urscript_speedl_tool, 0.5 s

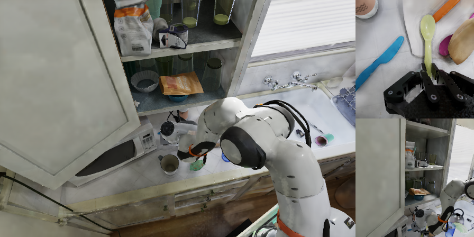R 38 1030 529, 25 93 26, 72 0 -69, 19. Camera 1046, 0 82 57, 100 0 0

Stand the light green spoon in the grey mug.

speedl(in_tool([0.010, 0.031, -0.056, 0.00, 0.00, -0.01]), a=5)
rq_move(254)
